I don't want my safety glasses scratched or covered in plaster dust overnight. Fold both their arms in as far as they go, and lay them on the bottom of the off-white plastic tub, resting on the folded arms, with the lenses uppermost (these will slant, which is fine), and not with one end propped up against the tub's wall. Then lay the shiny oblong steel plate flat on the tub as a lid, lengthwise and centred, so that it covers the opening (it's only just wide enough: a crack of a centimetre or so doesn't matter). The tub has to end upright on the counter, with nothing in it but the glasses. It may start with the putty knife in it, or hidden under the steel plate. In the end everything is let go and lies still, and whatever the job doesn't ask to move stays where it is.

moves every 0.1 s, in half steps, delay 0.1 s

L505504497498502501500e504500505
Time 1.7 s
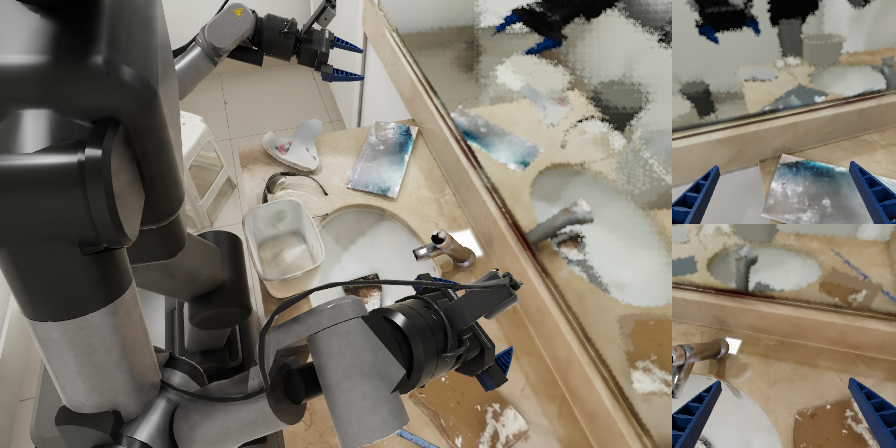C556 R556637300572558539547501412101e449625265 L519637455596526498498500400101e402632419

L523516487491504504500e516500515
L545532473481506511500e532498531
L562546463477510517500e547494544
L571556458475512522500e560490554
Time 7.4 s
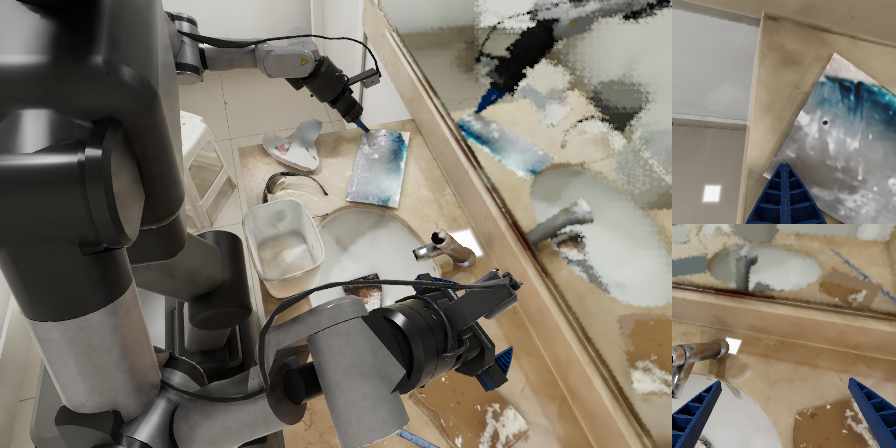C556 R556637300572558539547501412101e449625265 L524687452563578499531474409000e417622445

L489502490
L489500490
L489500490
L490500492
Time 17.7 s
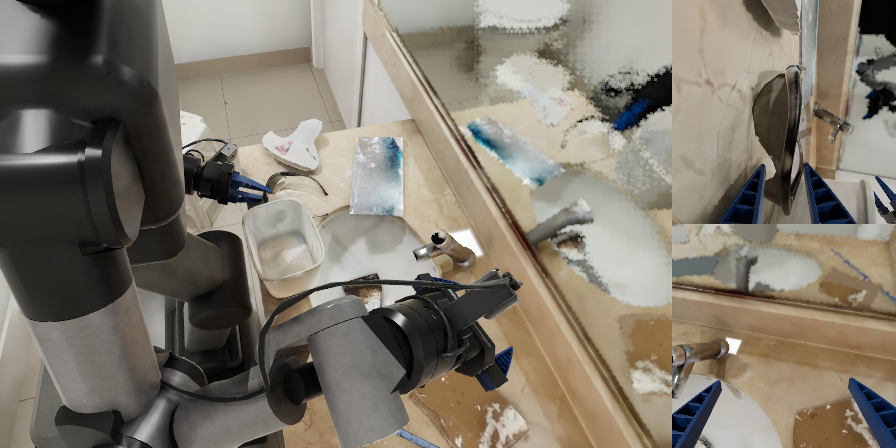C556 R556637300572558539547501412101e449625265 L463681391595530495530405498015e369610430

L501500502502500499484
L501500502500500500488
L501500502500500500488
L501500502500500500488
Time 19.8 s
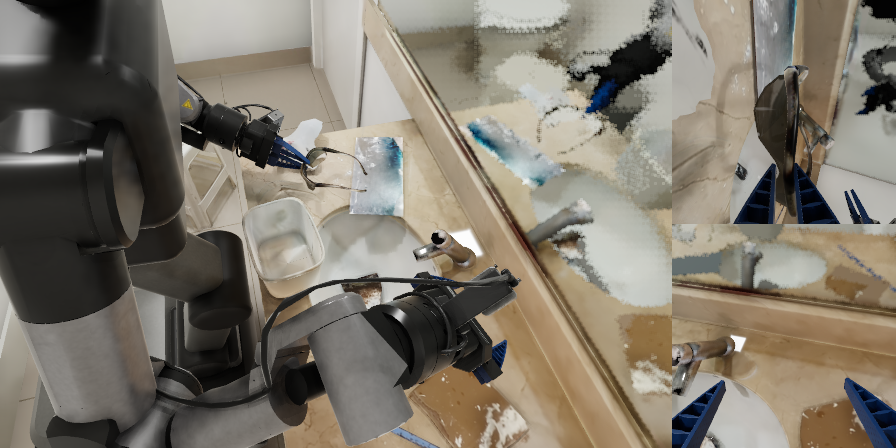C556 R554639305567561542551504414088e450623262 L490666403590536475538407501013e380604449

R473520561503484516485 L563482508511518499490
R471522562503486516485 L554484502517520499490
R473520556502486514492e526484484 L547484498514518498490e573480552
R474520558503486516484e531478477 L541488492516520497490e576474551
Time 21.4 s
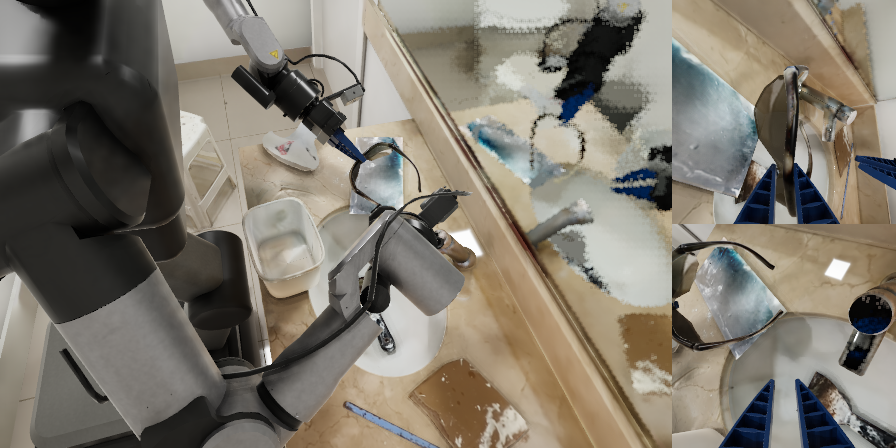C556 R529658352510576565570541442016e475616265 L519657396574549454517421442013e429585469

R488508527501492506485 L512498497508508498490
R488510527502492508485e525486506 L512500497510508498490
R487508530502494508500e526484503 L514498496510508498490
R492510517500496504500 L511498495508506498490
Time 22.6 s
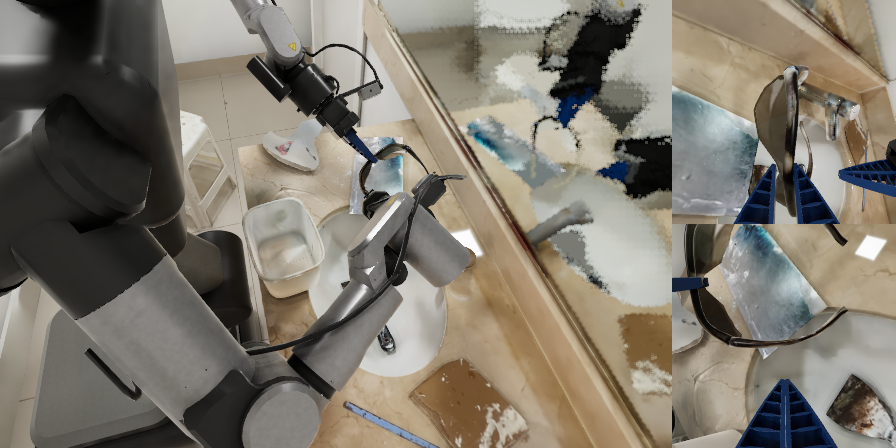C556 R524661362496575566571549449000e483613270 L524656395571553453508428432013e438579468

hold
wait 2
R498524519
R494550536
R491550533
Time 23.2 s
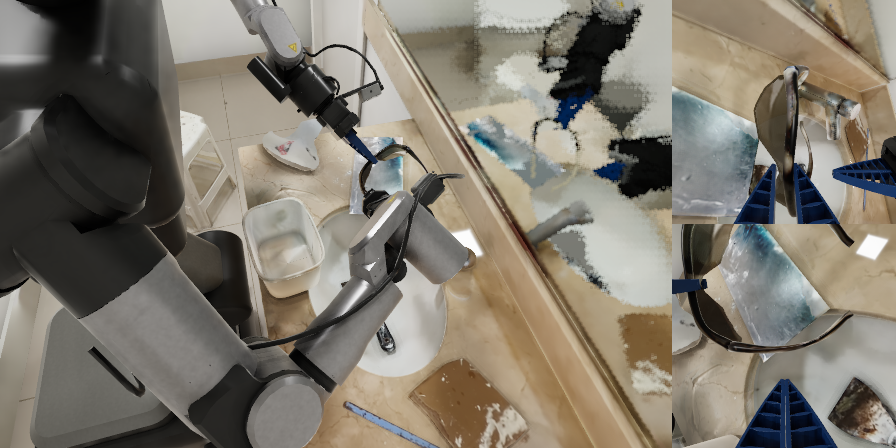C556 R524667367496575566571549449000e483615274 L524656394571553453508428431013e439579467

R503534534
R512524541
R522502543
R528486538
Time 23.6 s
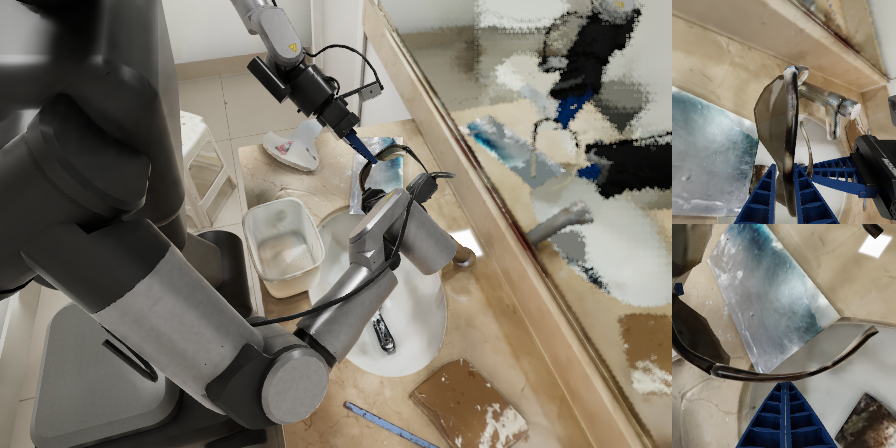C556 R526671374496575566570549449000e485616281 L524656394571553453508428431013e439579467

R529476539
R521474541
R513474542
R505476544
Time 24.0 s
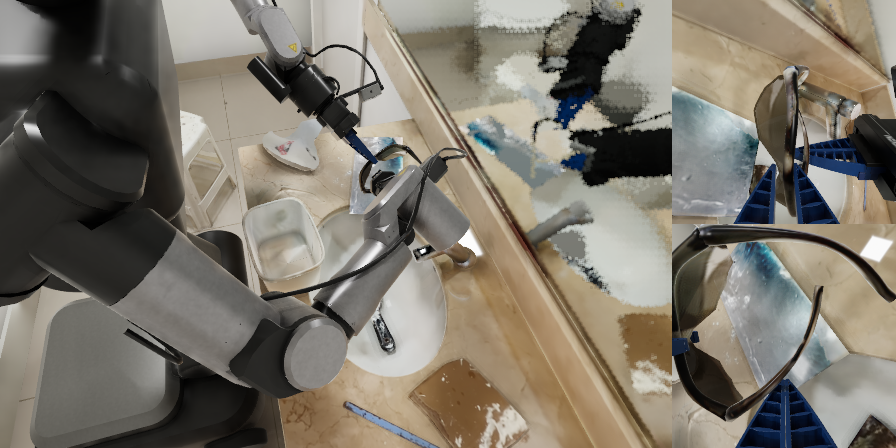C556 R530666381496575566570549449000e489614287 L524656394571553453508428431013e439579467

R497482537
R495488527
R497494512
R498498505
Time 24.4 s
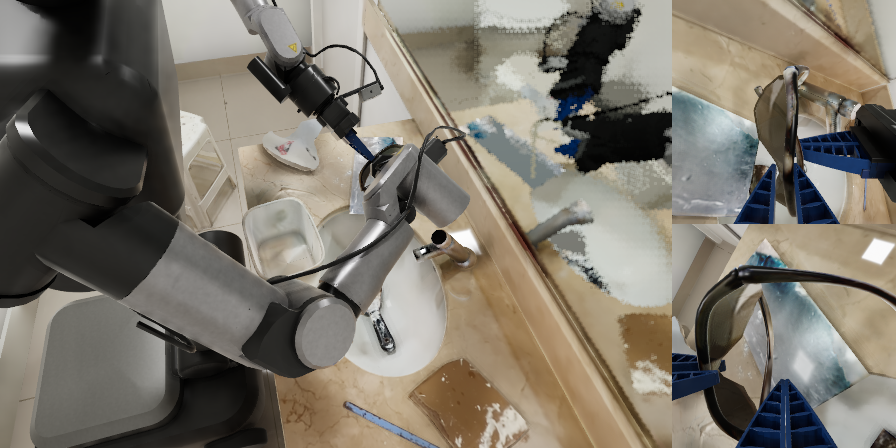C556 R529664387496575566570549449000e491613290 L524656395571553453508428431013e439579467

R508480479
R514462454
R543460474
R561470507
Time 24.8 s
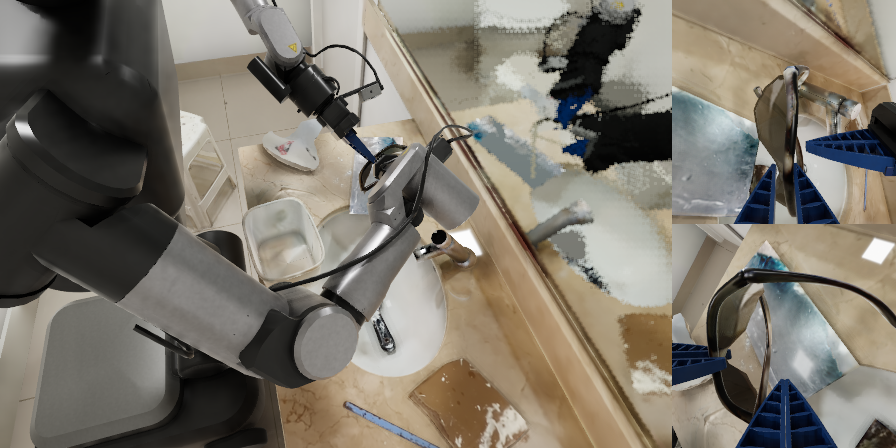C556 R532659381495575566571549449000e493610290 L524656395571553453508428431013e439579467

R569468525
R542478516
R541478518
R555480523e532454545
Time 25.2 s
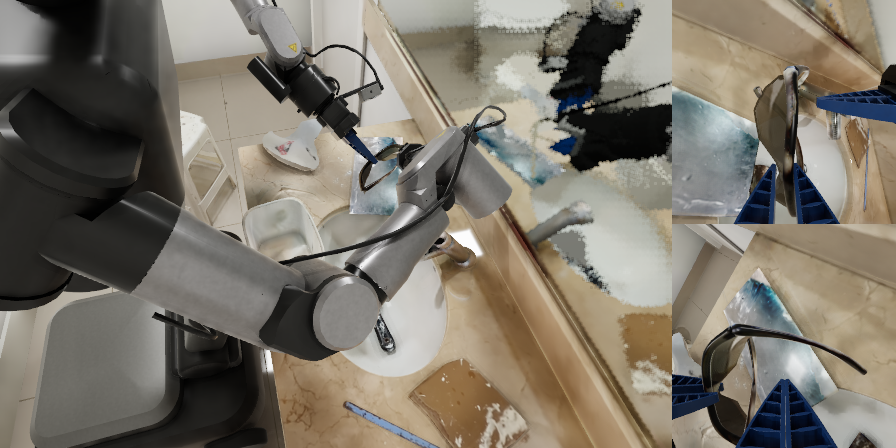C556 R544654386495575566571549449000e500603298 L524656395571553453508428431013e439579467

R567470531e537440560
R543482517
R515510528
R505540540
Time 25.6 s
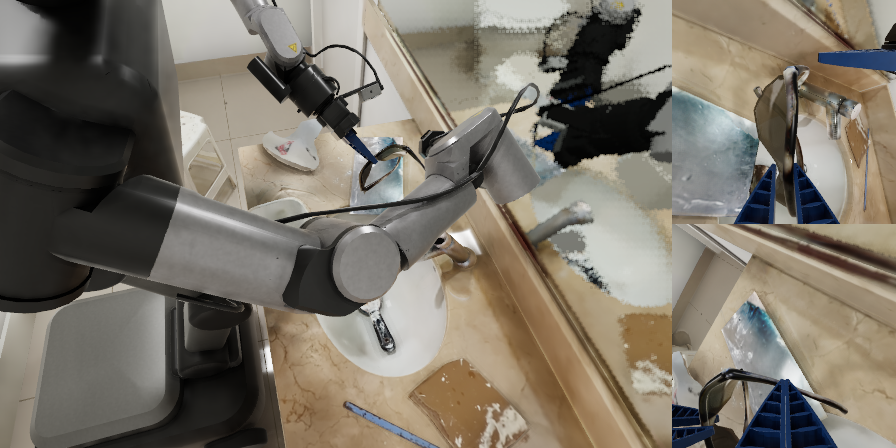C556 R552654391496575566571549449000e502598304 L524656395571553453508428431013e439579467

R482538517
R465526485
R457524474
R451522479
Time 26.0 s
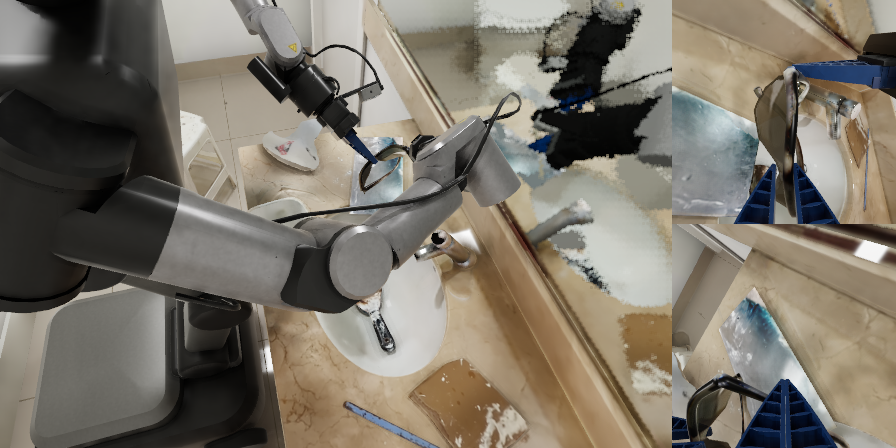C556 R546658391496575566570549449000e500602303 L524656395571553453508428431013e439579467

R449514490
R447512496
R457508502
R468504506
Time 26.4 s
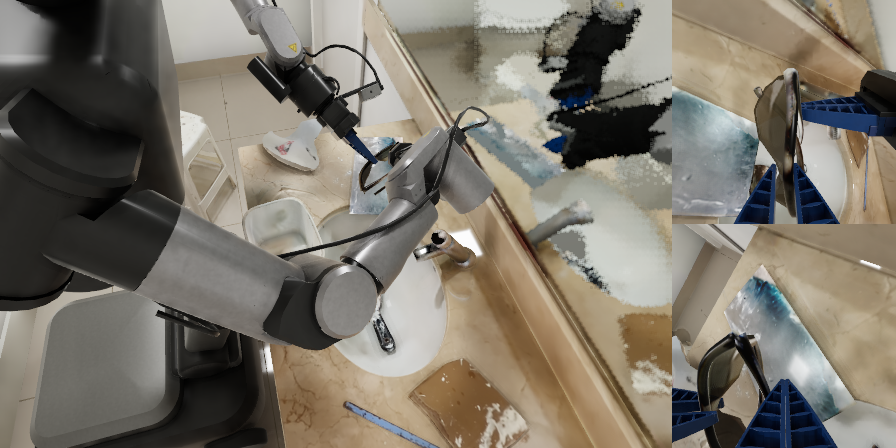C556 R536660390496575566570549449000e497607297 L524656395571553453508428431013e439579467

R484500503
R494500501
R501490488
R507480477
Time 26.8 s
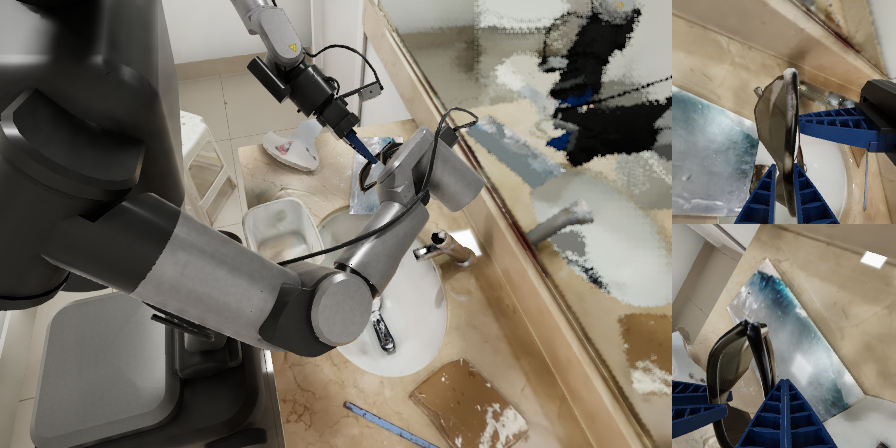C556 R534659389495575566571549449000e496608294 L524656394570553453508428431013e439579467

R513474472
R515472471
R509482482
R506494495
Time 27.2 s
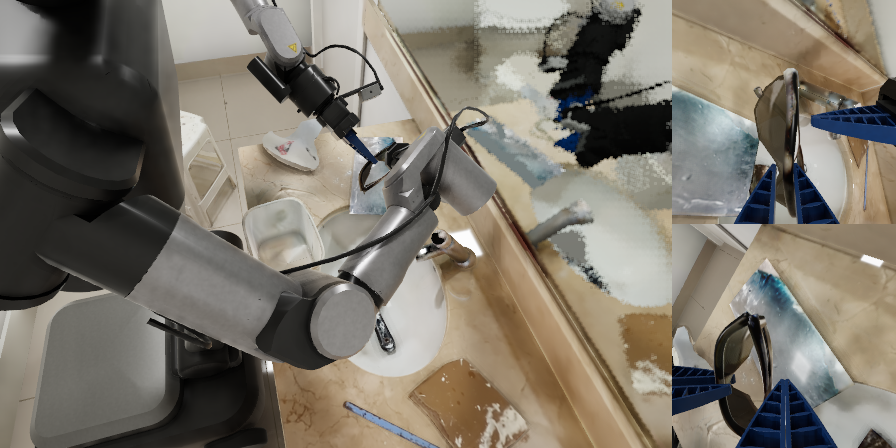C556 R536655385496575566571549449000e497607291 L524656394570553453508428431013e439579467

hold
hold
L497488497494490511490
L494476492488478521490
L493468490488476521490
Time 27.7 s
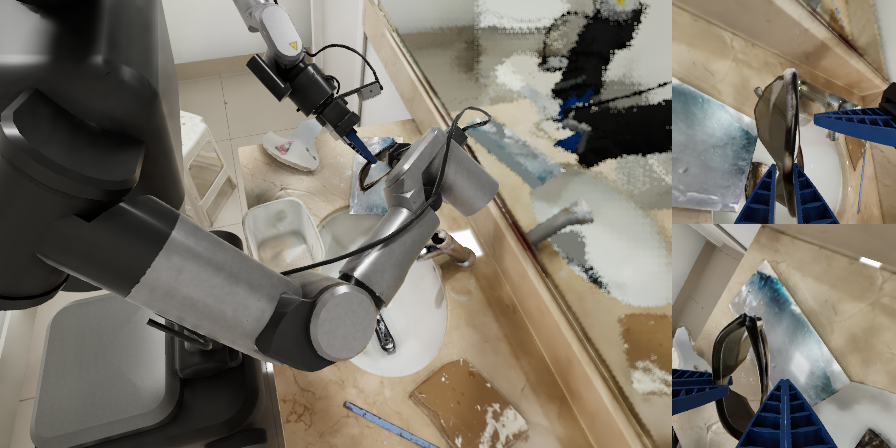C556 R536655385496575566571549449000e497607291 L523654394570556456519426436013e441575467

L489470490487476524490
L490472492487474524490
L492470493486476522490
L491470491486476522490
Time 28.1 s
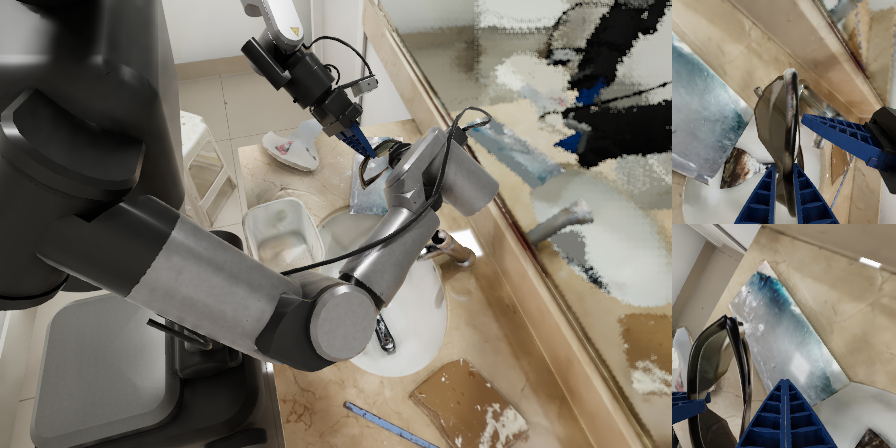C556 R536655385496575566571549449000e497607291 L521648391567564462543425450013e445566466

L494470492486474522490
L491472489487474524490
L490472487489476523490
L488474484489476523490
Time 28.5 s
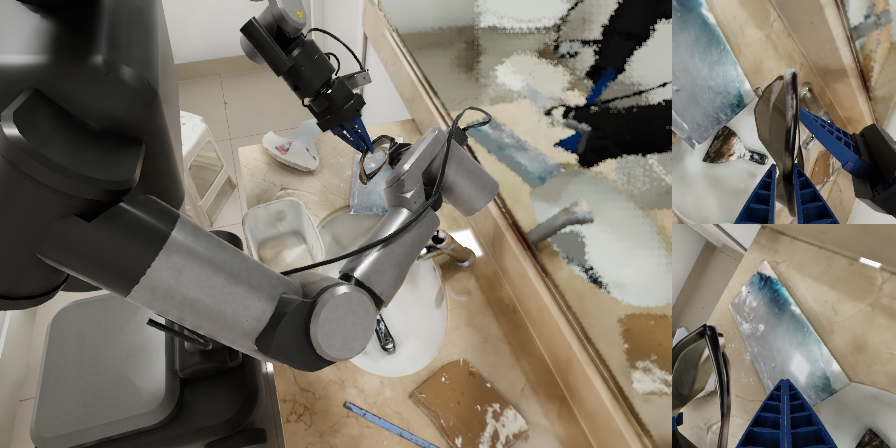C556 R536655385496575566571549449000e497607291 L519643389562572468564431468013e449560464

L484474481489474523490
L483476477490476522490
L478478472490476522490
L472482469494474525490
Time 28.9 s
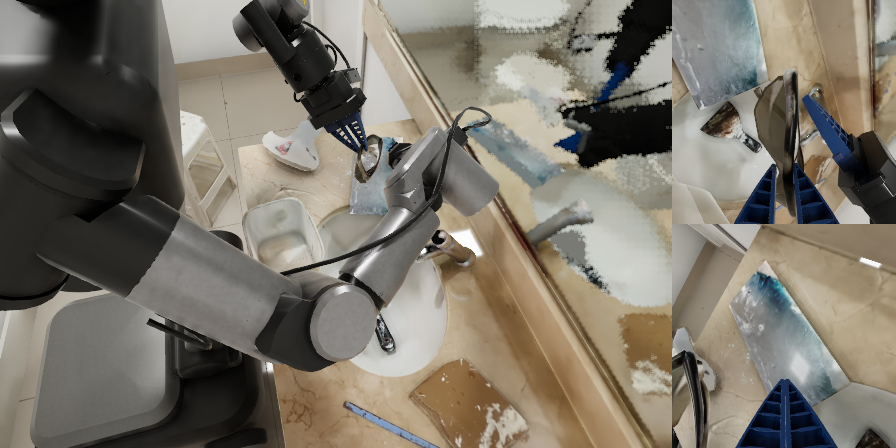C556 R536655385496575566571549449000e497607291 L514639385552581475582444490013e455554459

L467486462497476526490
L459494455500478524490
L453504451504480522490
L465504463503490516490
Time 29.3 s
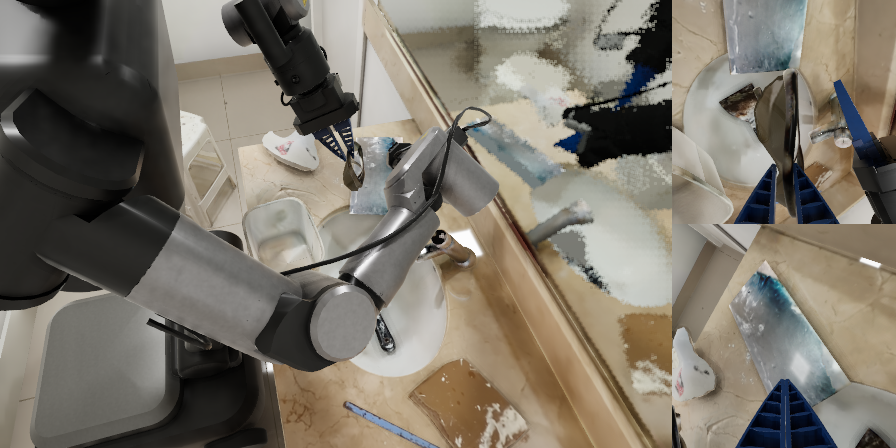C556 R536655385496575566571549449000e497607291 L506638377541589482591458504013e463552451

L465506463505490515490
L459510459508484518490
L459510455508488516490
L460510457506488517490
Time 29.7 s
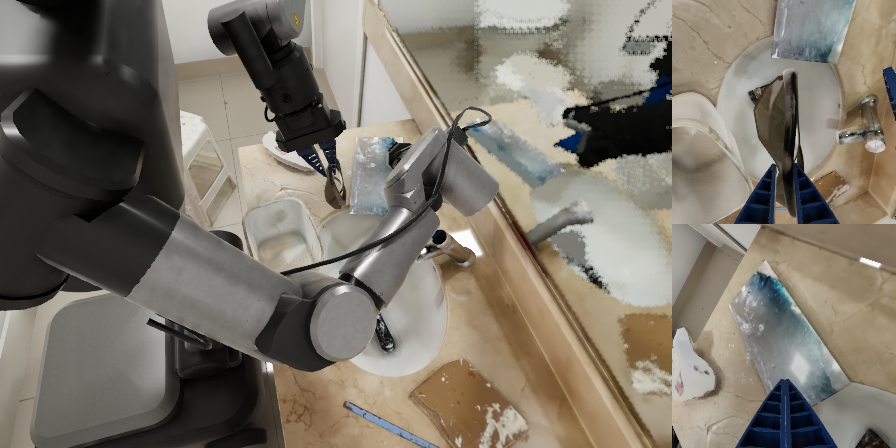C556 R536655385496575566571549449000e497607291 L498640369531594490595470511013e473552440

L454512453507486521490
L459510459507486519490
L458510458508486516490
L458510458508486518490
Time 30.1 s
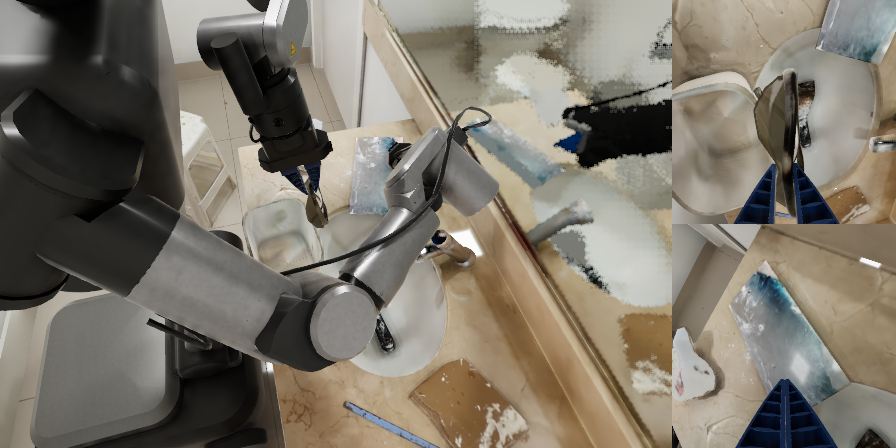C556 R536655385496575566571549449000e497607291 L488643361518598497596483520013e479554427

L461510459506488517490
L481504478502492510490
L481504482503494507490
L481506482504492509490
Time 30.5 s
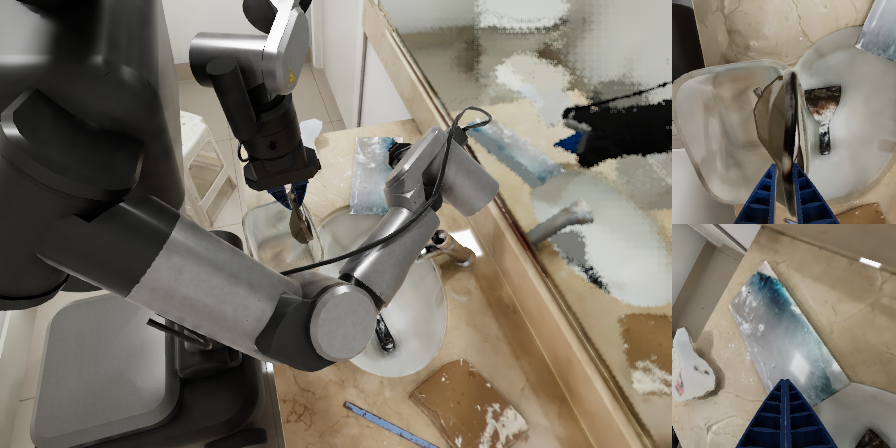C556 R536655385496575566571549449000e497607291 L482644354508600502596492527013e483556416

L479506479504494509490
L486504484503494507490
L488502488503496505490
L490502492502496504490
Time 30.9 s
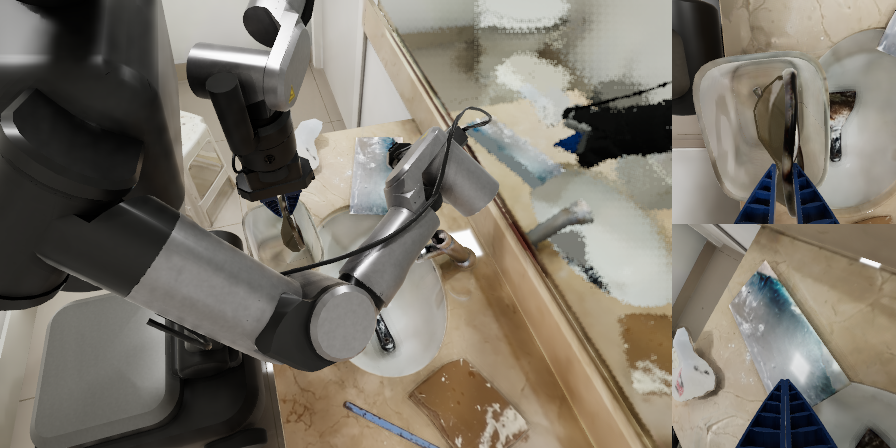C556 R536655385496575566571549449000e497607291 L479645351503600504595496530013e484557412

L490502492502496504490
L492502493
L492502493502496504490
L492502493503496505490
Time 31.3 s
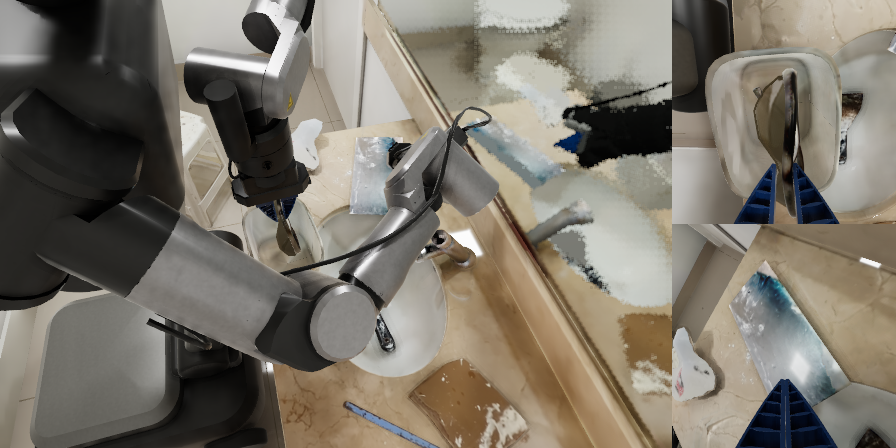C556 R536655385496575566571549449000e497607291 L477646349500600505595498532013e484558409

L496502495
hold
hold
hold
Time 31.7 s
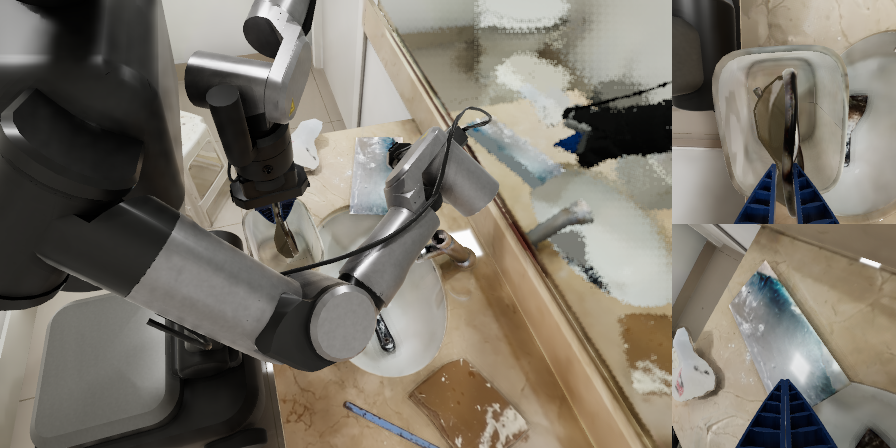C556 R536655385496575566571549449000e497607291 L476646349499600505595499533013e484560408

hold
L503524497500504500490
L505546491500508500490
L500564496
L498570501
L497550503
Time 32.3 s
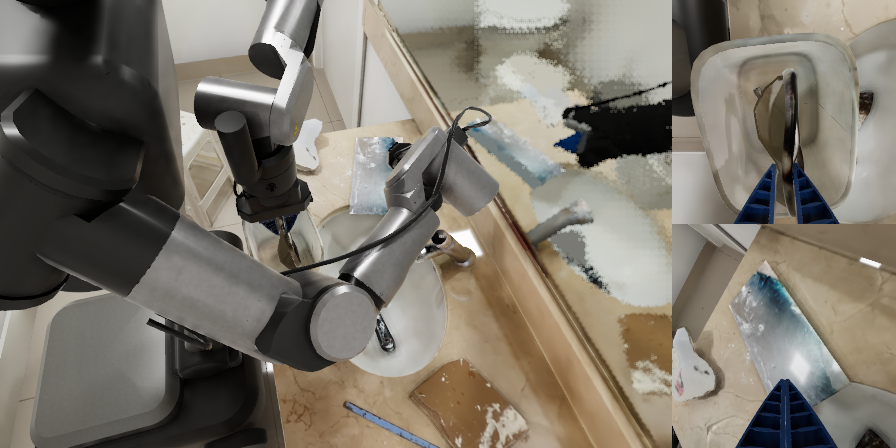C556 R536655385496575566571549449000e497607291 L477657347500600505596498529013e485565406

L496550502
L500556500
L496552502
L498540501
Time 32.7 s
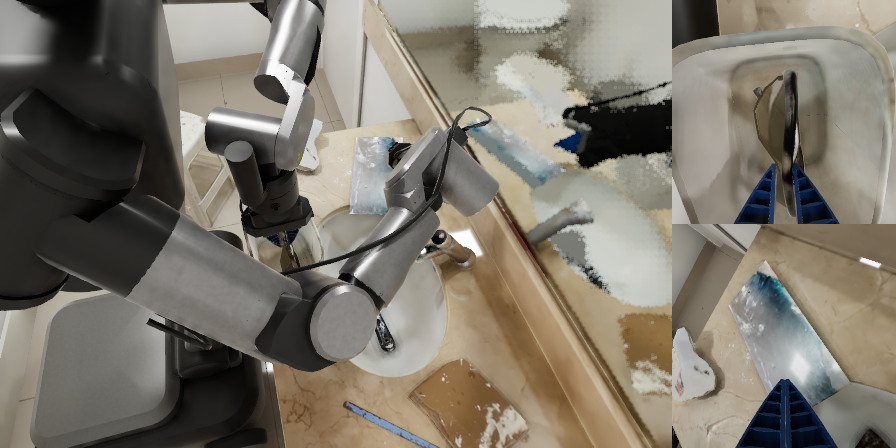C556 R536655385496575566571549449000e497607291 L477667347500600505596498529013e485572405

L498534501
L498530501
L498524501
L498520501
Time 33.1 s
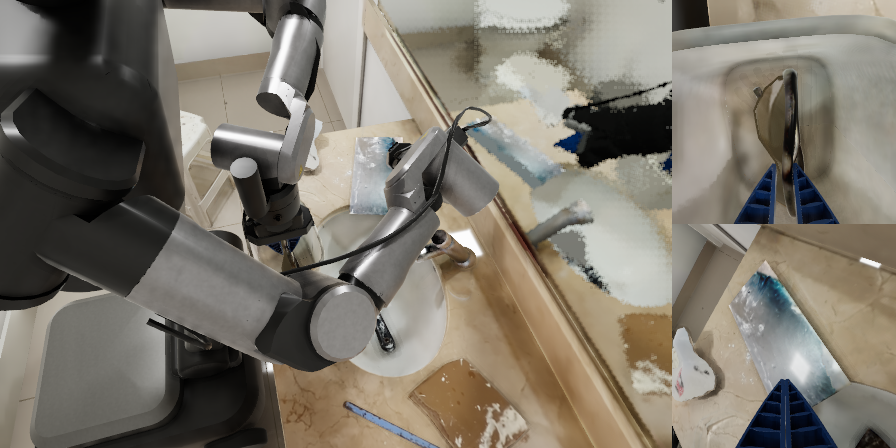C556 R536655385496575566571549449000e497607291 L477673347500600506596499529013e484576405

L498514501
L498512501
L500512500
L500514500
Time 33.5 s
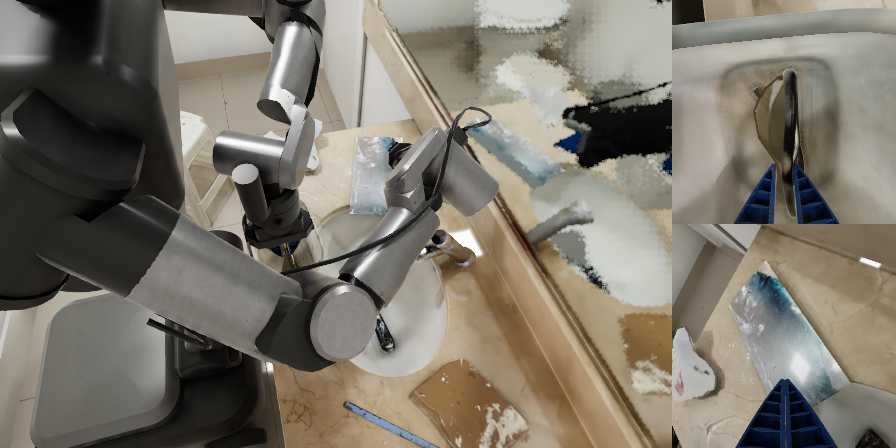C556 R536655385496575566571549449000e497607291 L477676348500600506596499529013e484578404

L500514500
L498512501
L498506501500500500516
L498502501501500502516
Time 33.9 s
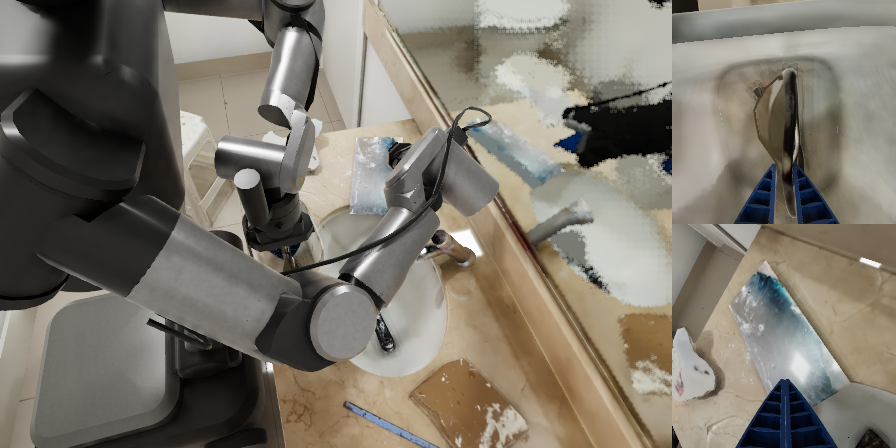C556 R536655385496575566571549449000e497607291 L477677347500600506596499529020e484579404

L500502500501500502513
hold
hold
hold
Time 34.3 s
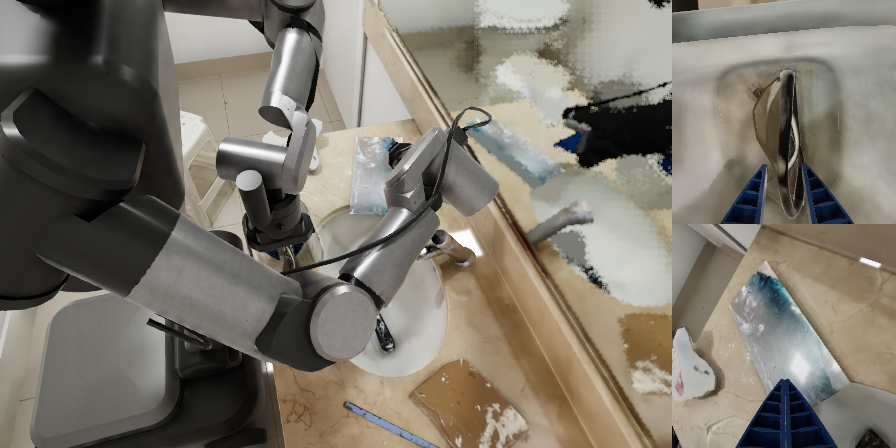C556 R536655385497574567569550448002e495609290 L477677347499600506596500529027e484578404

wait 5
R493516494505514506514 L500472500
R485532491508526512509 L500446500
R478542486504526514512 L504430500
R482534489506524513506 L504428500
R485528491505520511500 L504434500
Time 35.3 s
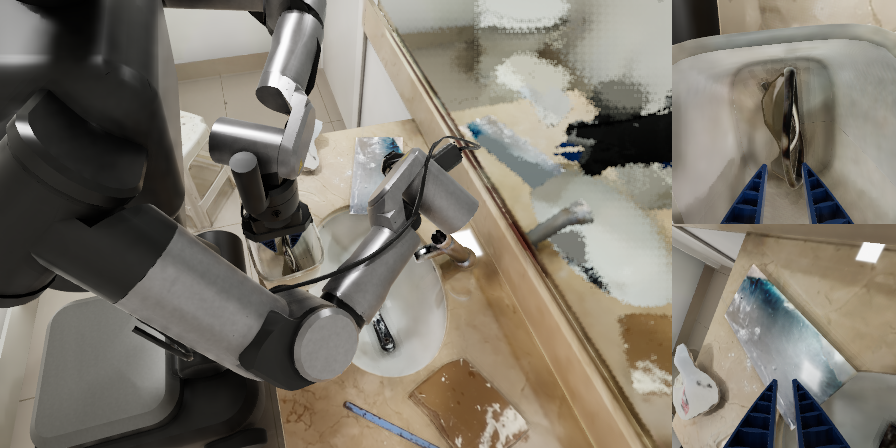C556 R533661384502571570555557440015e490613286 L476665347498600506596500529027e484573406

R485530491504520509508 L506434504
R484528494505522511508 L507428506497500497500
R481528493505520511505 L506434504
R483526492505520511509 L510440517492506497500
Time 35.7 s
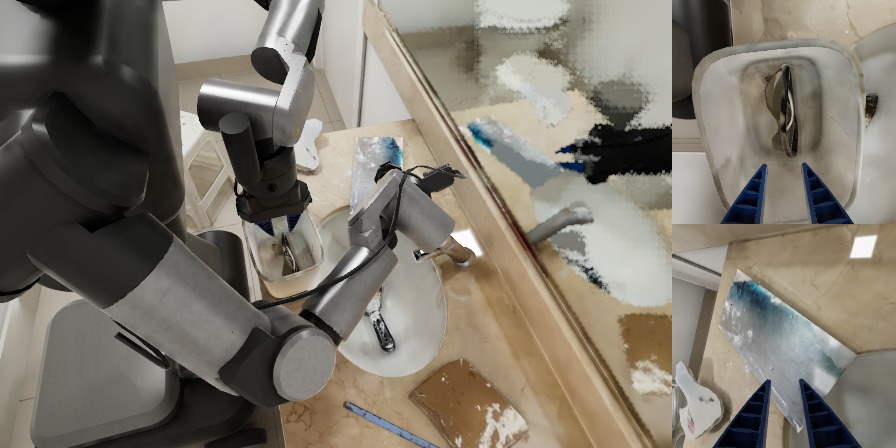C556 R531667383508569572541563434023e483618283 L477652348499600505596500529027e484567411

R483528492505524511508 L515440533486510498500
R486528493504522509500 L516446535486508498500
R481528493507520510509 L513452538483508497500
R483528492507522510508 L515452546480512496500
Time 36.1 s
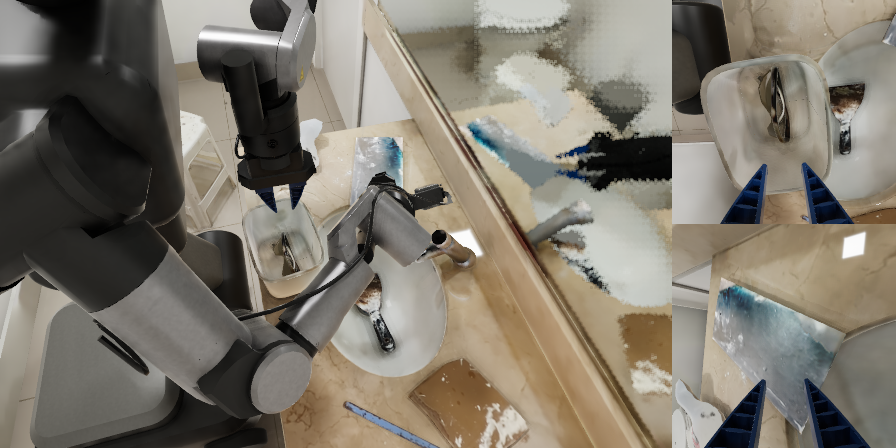C556 R528673381516567572523569431036e475623281 L480639356501600492598501519027e480561428

R483528492505520511500 L516456545481510498500
R482526495505520511509 L516456543481510498500
R486526493505522511509 L516456543481510498500
R484526494505518511505 L515460542483508497500
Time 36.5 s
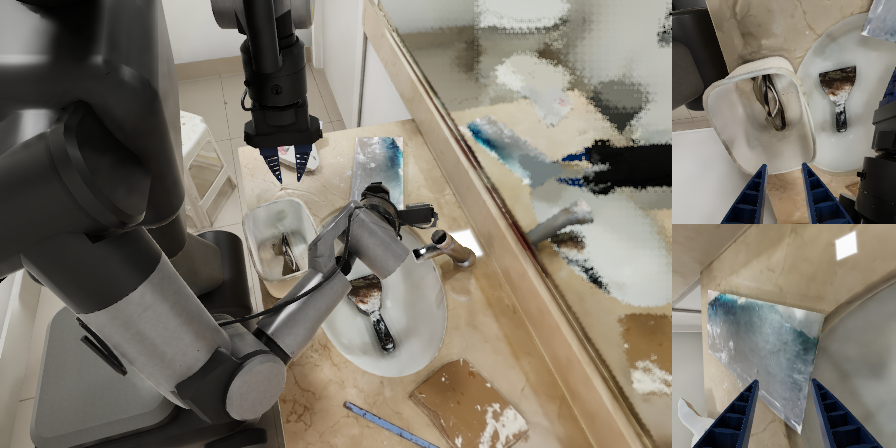C556 R525678380522566572508572431046e467627281 L483630365501598479599501510027e471559444

R489516496503510505500 L509476524490504498500
R495506498e480510509 L507480521491504500500
Re486508509 L507478521491506500500
L511480524492502497500
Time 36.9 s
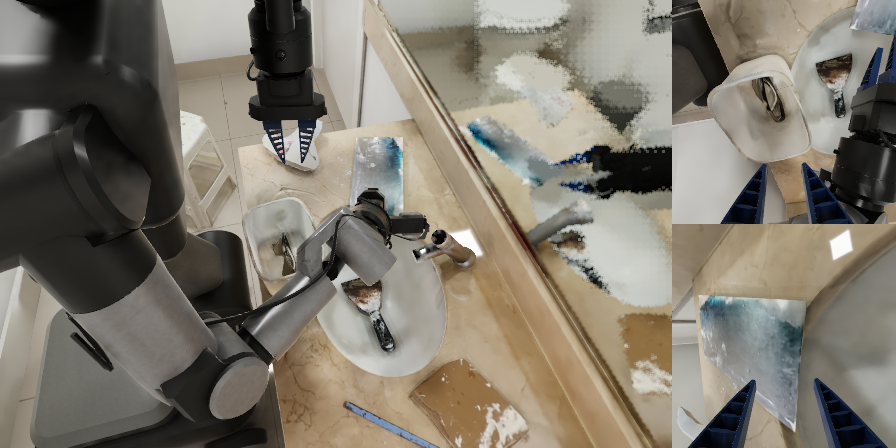C556 R524680380523566572505573432046e464629282 L484626369501596473600501506027e464559452

L508482516493502499500
L504486514494502501500
L507488510495502498500
L505492511
